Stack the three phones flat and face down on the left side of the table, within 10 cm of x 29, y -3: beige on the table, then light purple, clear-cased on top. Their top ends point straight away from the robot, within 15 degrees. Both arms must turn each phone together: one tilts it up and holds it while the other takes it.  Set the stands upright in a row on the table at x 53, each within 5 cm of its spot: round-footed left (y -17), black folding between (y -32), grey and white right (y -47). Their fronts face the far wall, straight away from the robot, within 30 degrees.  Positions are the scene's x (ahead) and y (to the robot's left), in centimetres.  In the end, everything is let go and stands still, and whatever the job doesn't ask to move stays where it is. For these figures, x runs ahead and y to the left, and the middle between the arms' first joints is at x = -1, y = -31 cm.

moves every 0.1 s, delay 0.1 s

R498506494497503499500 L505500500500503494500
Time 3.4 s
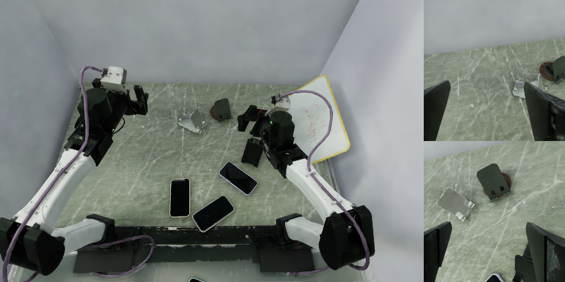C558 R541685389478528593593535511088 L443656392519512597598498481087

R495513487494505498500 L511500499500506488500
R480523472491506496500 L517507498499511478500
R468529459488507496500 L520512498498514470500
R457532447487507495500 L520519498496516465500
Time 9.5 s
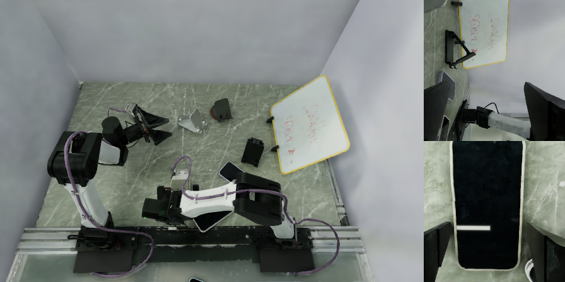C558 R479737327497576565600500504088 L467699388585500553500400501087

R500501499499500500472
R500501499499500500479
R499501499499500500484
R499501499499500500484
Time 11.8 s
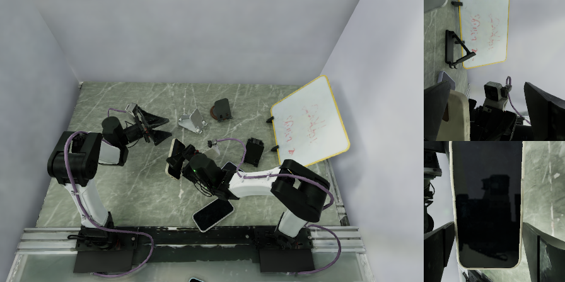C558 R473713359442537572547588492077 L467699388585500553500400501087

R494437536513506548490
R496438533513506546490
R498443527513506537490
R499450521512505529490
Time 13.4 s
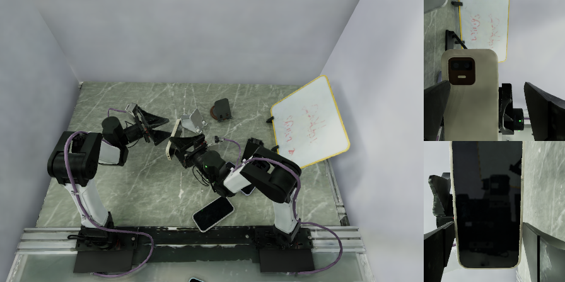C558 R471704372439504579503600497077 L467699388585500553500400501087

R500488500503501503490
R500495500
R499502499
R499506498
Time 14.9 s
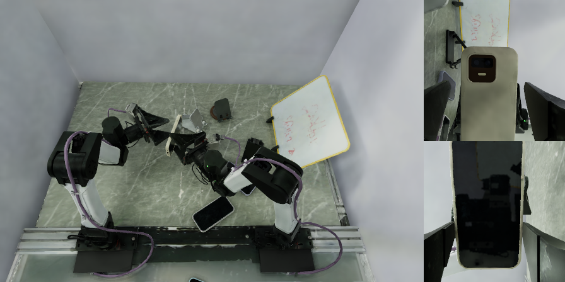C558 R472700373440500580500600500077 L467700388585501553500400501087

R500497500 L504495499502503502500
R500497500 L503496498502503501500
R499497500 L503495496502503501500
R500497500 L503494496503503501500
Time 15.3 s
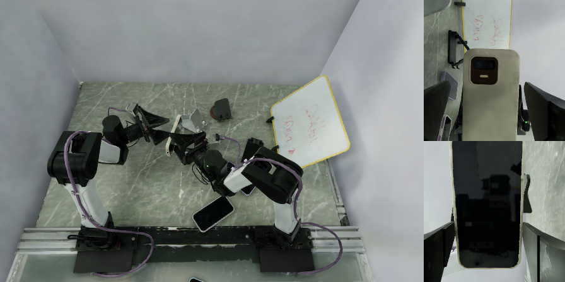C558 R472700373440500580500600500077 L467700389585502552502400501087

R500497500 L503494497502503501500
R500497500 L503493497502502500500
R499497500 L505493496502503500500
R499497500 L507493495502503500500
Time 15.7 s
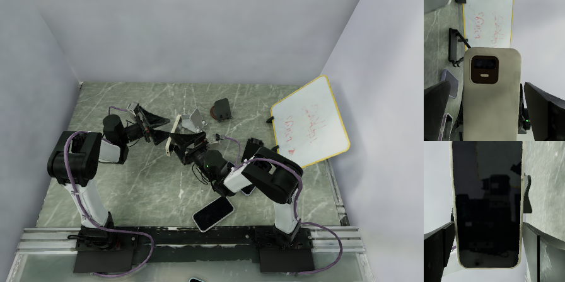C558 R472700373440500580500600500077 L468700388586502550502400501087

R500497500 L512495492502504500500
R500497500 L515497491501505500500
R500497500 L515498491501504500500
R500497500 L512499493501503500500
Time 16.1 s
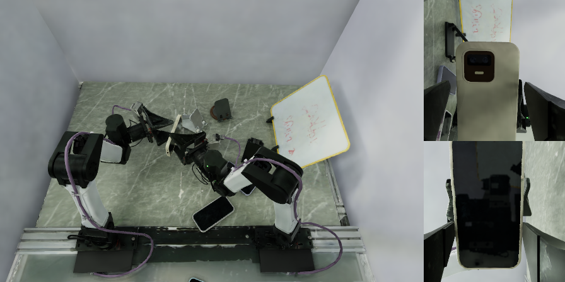C558 R472700373440500580500600500077 L473699386589502546502400500087

R500498500 L506499497
R500498500
L499498501
L498498501
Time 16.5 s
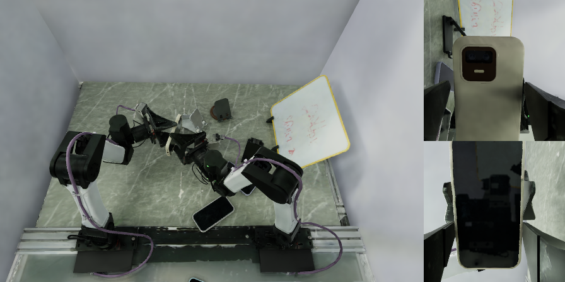C558 R472699373440499580499600500077 L474699385590502544502400499087

L498498501500499500473
L499498501500499500473
L499499501500499500480
L499500501500499499484
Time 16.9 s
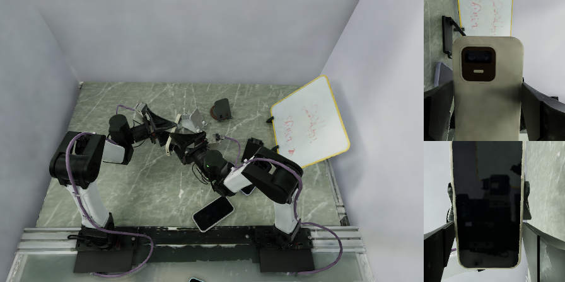C558 R471699373440499580499600501077 L474699385590502544502400499076

L499500501500499499484
L499500501500499499484
hold
hold
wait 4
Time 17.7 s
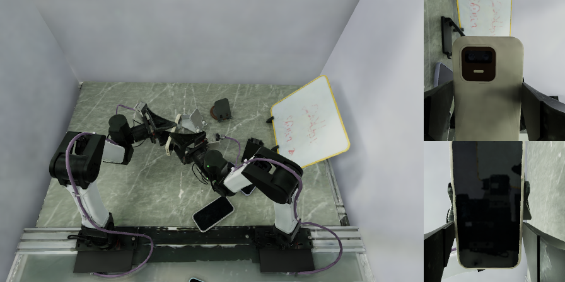C558 R471699373440498580499600502077 L474698385590501544502400498076

L499502500
L500502500
hold
L500502500
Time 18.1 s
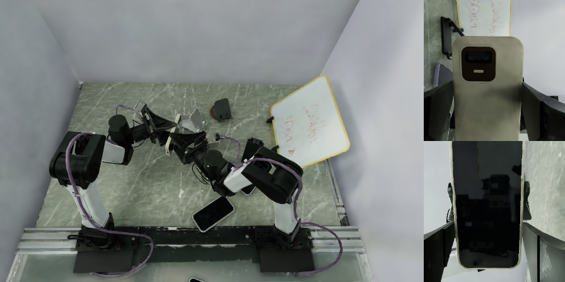C558 R471699373440498580499600502077 L474698384590501544502400498076

R500502500499500500514
R500501500499500500511
R500501500499500500510
R501506500
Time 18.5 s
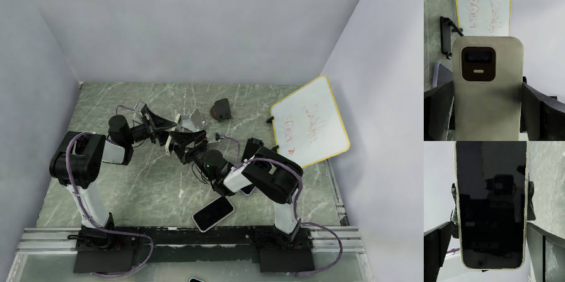C558 R471697373440497580497600502086 L474698385590500544501400499076

R501507500 L500503500
R501507499 L500503500
R500507499 L500503500
R504507497500499496500 L497505500499501503490
R508508495501498495500 L493507500499501504490
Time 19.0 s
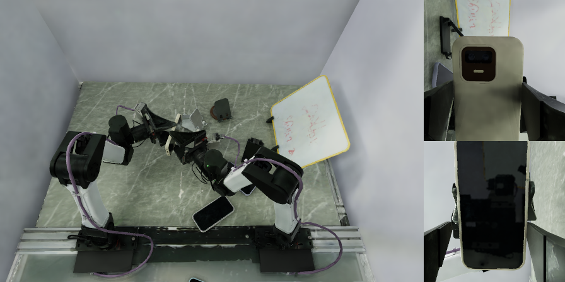C558 R471697373440497580497600501086 L474698385590501544501400499076

R515511491504495489500 L489511501499500508490
R522514486507492483500 L484513501500498512490
R529516486511489475500 L482514500502496518490
R532517485514487469500 L482510497504495521490
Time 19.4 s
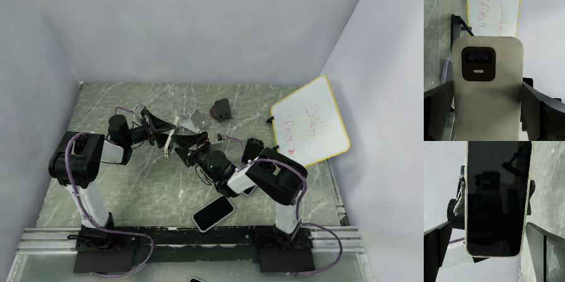C558 R476698371437500578506600505087 L471705385588510546509401504076

R534530482515484463500 L483507492507496525490
R536543478513483458500 L481508490508496527490
R540552476512482456500 L476514488507495531490
R543554474511482455500 L472518488507494534490
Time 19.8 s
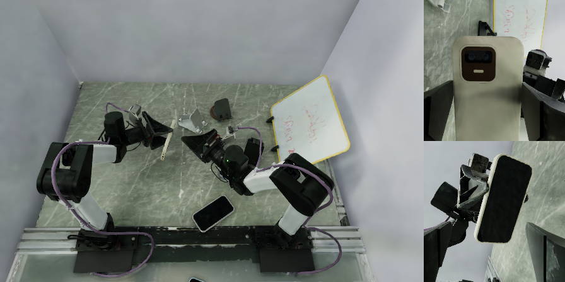C558 R488698369430505572531592524087 L466707383582527551532405499076

R546554472511482456500 L469520486507493536490
R548555471511481456500 L466519486508493537490
R550556470510481456500 L464519485508492537490
R551556470509481456500 L464521483507492538490
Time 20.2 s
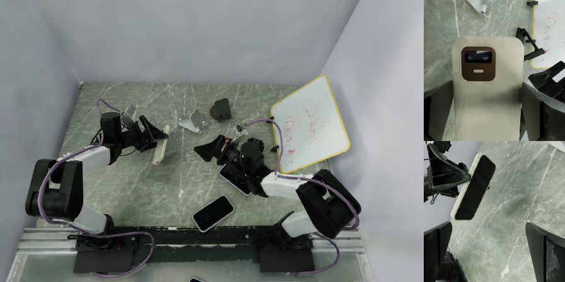C558 R502703365427518566556571542087 L458712380565547560561421496076

R551555469508482456500 L464522483507492538490
R552555468508482457500 L465520484507492538490
R552556468507482457500 L466518485507492538490
R552556469507482457500 L465515486508491537490
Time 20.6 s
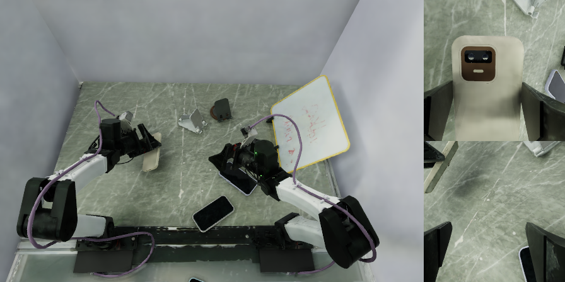C558 R517707361429532563570540559087 L448719376540562568584446499076

R549553471506483458500 L467512488508491536490
R547549472506483459500 L468509489509491535490
R540546475504485462500 L475507491507492532490
R535543477503486464500 L480506492506494528490
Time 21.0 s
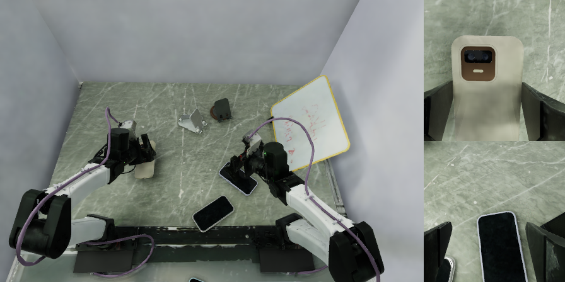C558 R530713358436545562572506569087 L442725371516567572597475502076

R525544480497489471500 L486508495503496522490
R519544482493492477500 L489512495499498516490
R512542484489495484500 L492513497497499511490
R508539485488496489500 L494513497496499508490
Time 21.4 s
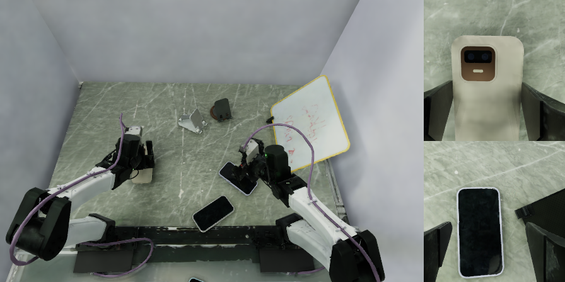C558 R535719356443556560567489574087 L440729368503570572600492503076

R505532486489497492500 L497507499498500505490
R503526487491497494500 L498501500500500504490
R503522488492497495500 L498497501501500503490
R502521488492497496500 L498496501502500502490
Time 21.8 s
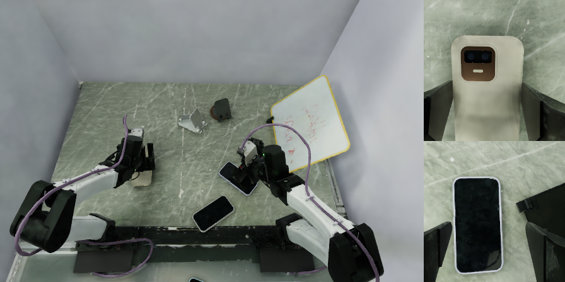C558 R536721355445560558566490574087 L439732368501572570600494504076

R502521487492497496500 L499496501
R502520487492497496500 L499496501
R502518488493498497500 L499496501
R501514490495498498500 L499496501
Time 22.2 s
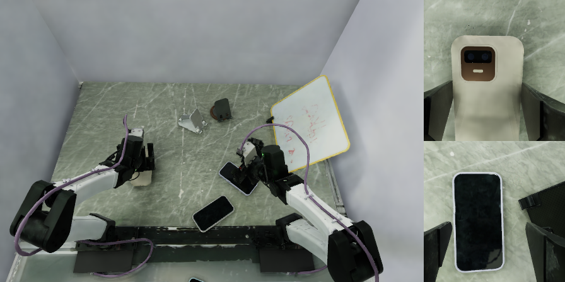C558 R536724354446564555565491575087 L439732368501572570600495504076

R500509493497498499500 L499497501
R499505496 L500497501
R499501498 L500497501
L500498501
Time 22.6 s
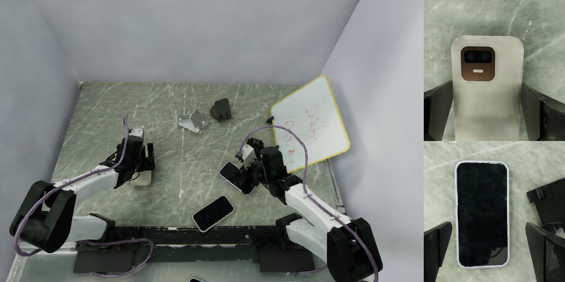C558 R537727352446566552564492576087 L439731368500571570600496504076

hold
hold
hold
hold
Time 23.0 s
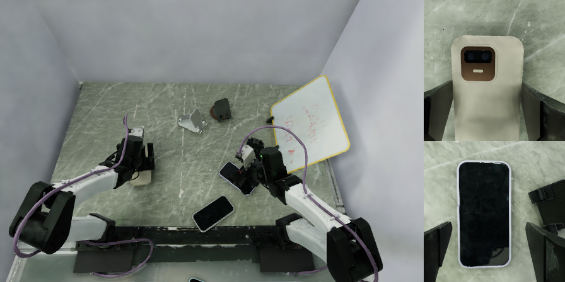C558 R537727352445566552564493577087 L439731368500571571600496504076

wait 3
R500502500499501499500 L500502500499500500490
R501506499497501499500 L500504500
R502515496494501497500 L500509498497500501490
R503523494490501496500 L500514497495500502490
R504527492488501495500 L499518496493500503490
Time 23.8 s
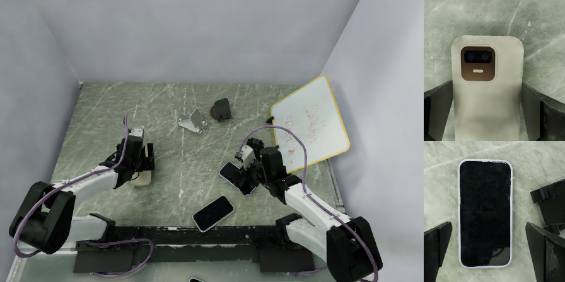C558 R537729351446569549563495577087 L439731368500571570600496504076

R504526492489501495500 L498521495492500503490
R503518494492501496500 L498517496493500502490
R502513497495501497500 L499513497495500502490
R501508500497500498500 L500509498496500501490
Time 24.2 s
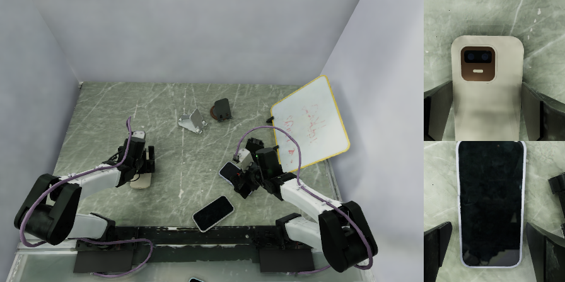C558 R538736348449575542563500578087 L438736366498576565600499504076

R501506502 L500508499497500501490
R501503503 L500506499
R500501504 L500506499
R500500504 L500506499
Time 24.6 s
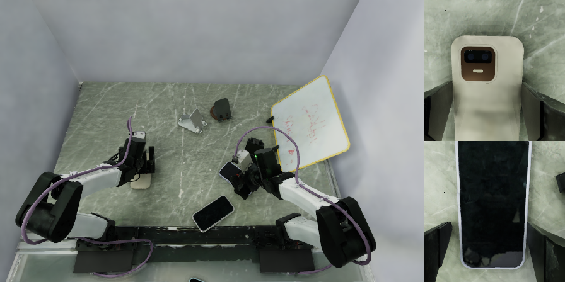C558 R538737348450576540563501578087 L438737366498576565600499504076

R500500504 L500506499
R500500504 L500506499
R501500503 L500506498497500501490
L500506497497500501490
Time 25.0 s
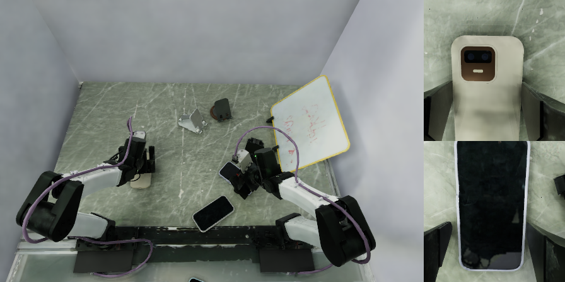C558 R537737349449576541563500578087 L438737367497575566600500504076

L500505496497500500490
L500505495497500500490
L500505495497501500490
L500505495497501500490
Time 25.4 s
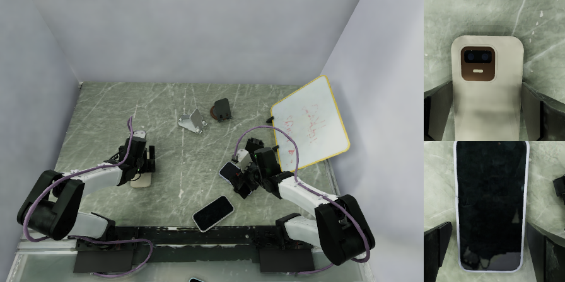C558 R537737349449576541562500578087 L438737367497575566600500504076

L500505495497501500490
L500505495497500500490
L500505495497500500490
L499505495497500500490
L499505494497501500490
L499505494497500500490
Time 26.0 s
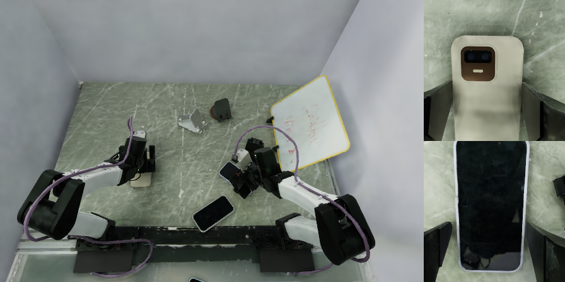C558 R537737349449576540562500578087 L438737367497575566600500504076

L499505494497500500490
L499505494497500500490
R500500499500500500473 L499505494497500501514
R500500500500500500473 L499505494497500501511
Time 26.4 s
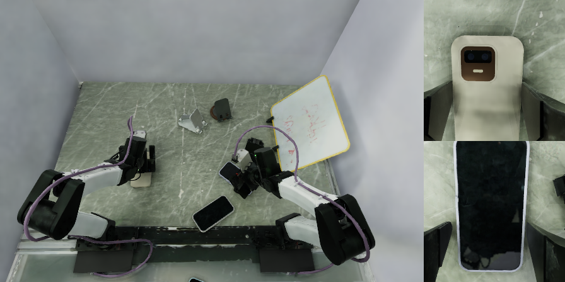C558 R538737349450576540563500578080 L438737367497575566600500504076

R500500499500500500480 L499505494497500500510
R500500499500500500484 L498505494497500500500
R500500499500500500484 L497505494497500501500
R500500499500500501484 L498505494497500501500
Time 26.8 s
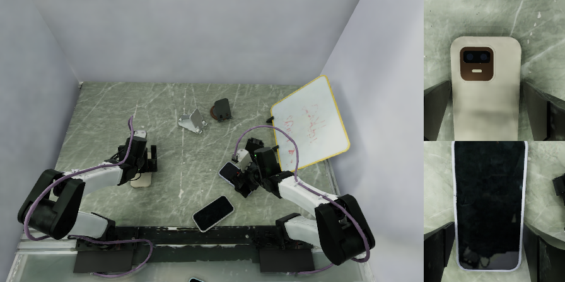C558 R538737349450577540563500578076 L439737367498575566600500504086

L498505493497500501500
R500497496498500501490 L498500495499500500500
R500494492496500501490 L499496497500500499500
R495482493494502506490 L501486500504500496500
R490470497492504511490 L505475503507500493500
R477457508492509520490 L509464506511498486500
R465447519492512529490 L513454513515496479500
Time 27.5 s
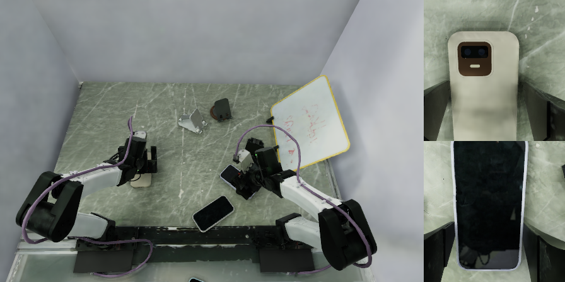C558 R538734345450579535566509575076 L440735366501576565600497502086

R453442527493515535490 L516447519517493470500
R447442530492515538490 L518445522516492464500
R441443532491516539490 L520445524516492460500
R437441535492515540490 L522443527516492458500
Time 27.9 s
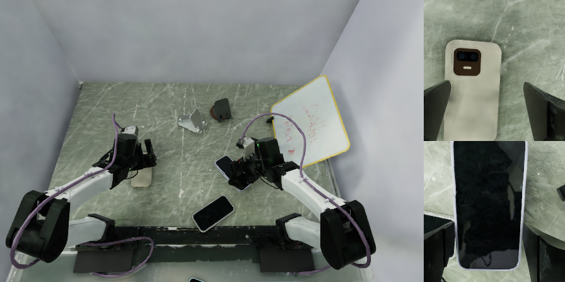C558 R528723350437569536572535560076 L442725369514568572595470510086

R434437537493515541490 L524438530518494456500
R431433538495514542490 L525434532519495455500
R431430539496514543490 L524430533520497455500
R431429538496515544490 L525428532520499455500
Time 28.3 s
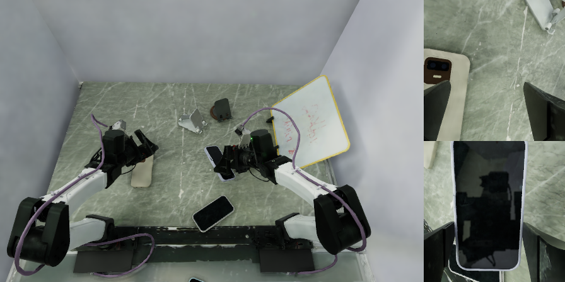C558 R513716356426555539567563539076 L447716374531555578575436516086

R433427537497515544490 L525427532519502456500
R435425537497516544490 L524429530518504456500
R438424538498517544490 L523429527517506457500
R441423538498517545490 L522426526518508457500
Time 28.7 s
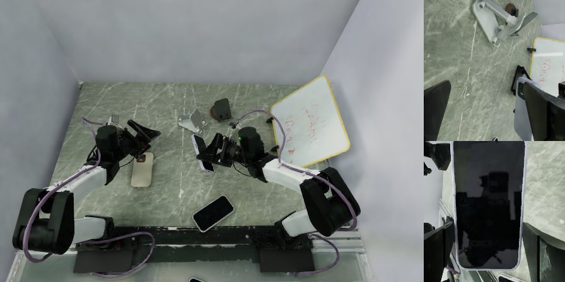C558 R496708362419539544551584518076 L453706382547536581544411514086

R445425536499517545490 L521429523517510460500
R450425533499518545490 L519431521517512463500
R457429528500516542490 L519438516517512471500
R463432523501515540490 L519443512517511478500
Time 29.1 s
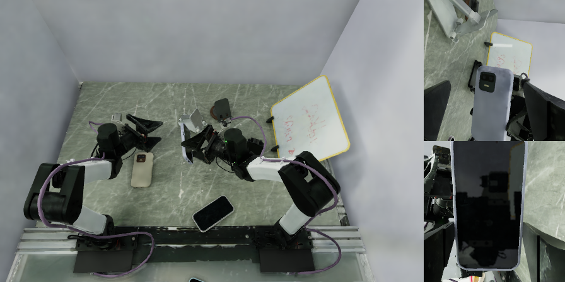C558 R481703369419524554528596499076 L459701387561519577511402515086

R472440517503511533490 L517450505517509486500
R480449511505507526490 L515458502516506492500
R487452508508504520490 L512462500516504496500
R492452507510503517490 L508465501515503498500
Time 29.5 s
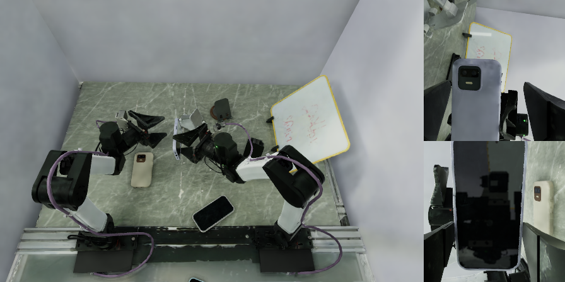C558 R475701371421517560514599490076 L463698388567511574501401513086

R493453506511502516490 L503467503514502498500
R493454505512501515490 L502468504514501499500
R492455504512500514490 L502468504514501499500
R492456503512500513490 L501468504514500499500
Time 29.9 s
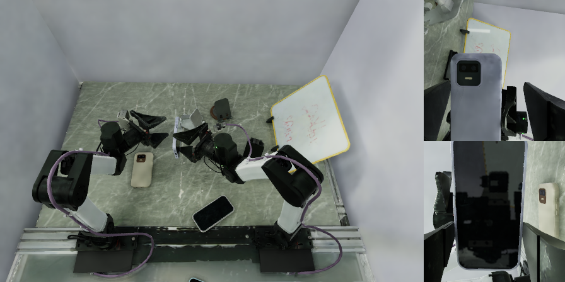C558 R475700372422515561511599490076 L464697388568509573501401512086

R493459503511500512490 L501470503513500499500
R495465502510500511490 L501476501511500499500
R499473501508500508490 L501482499508500499500
R500481500506500506490 L501487499506500500500
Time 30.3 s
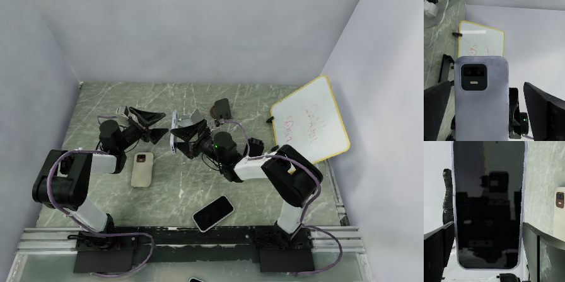C558 R473693373421505561503600496076 L464691389568503573500400503086

R501487500504500504490 L500492499503500500500
R501492500503500503490 L500497499
R501496500
L500504500
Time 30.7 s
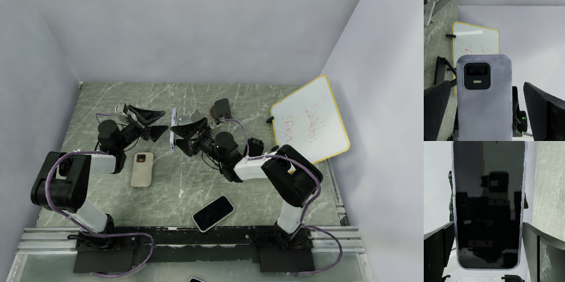C558 R473689373421499561499600500076 L464688389568499573500400499086

R501502500 L500504500
R500504500 L500504500
R501504500 L500504500
R501504500 L500504500
R501504500 L500504500
R500504500 L500503500
R500504500 L500503500
R500504500 L500503500
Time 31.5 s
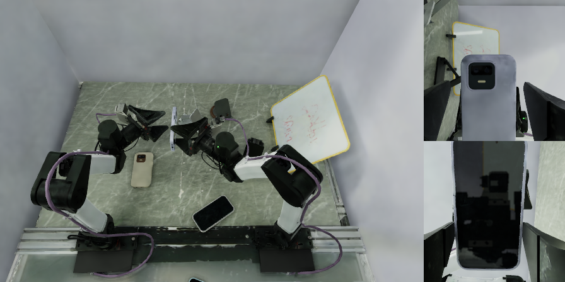C558 R473688373421498561499600501076 L464689389568500573500400500086

R500504500 L500502500
R500504500 L500502500
R500504500
R500504500
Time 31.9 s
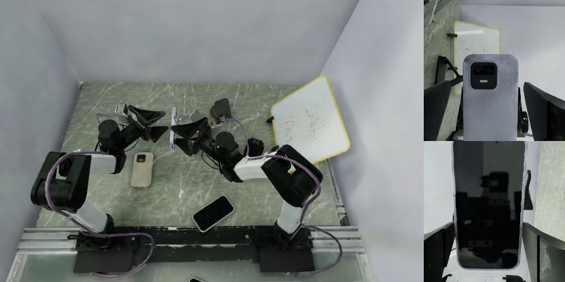C558 R473689373421499561499600501076 L464689389568501573500400501086

R500504500
R500503500
R500502500
hold
hold
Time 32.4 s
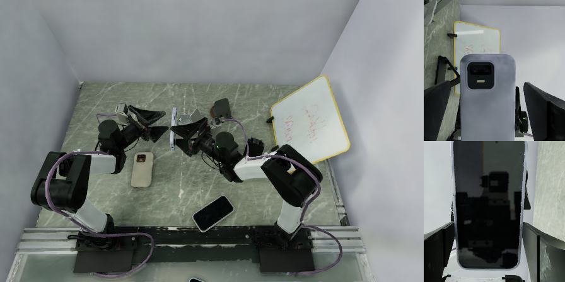C558 R473689373421500561500600500076 L464689389568501573500400501086

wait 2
L504500498500501500500
R500500500 L508500496500503500500
L517500491500505500500
L523500488500507500500
L522500488500507500500
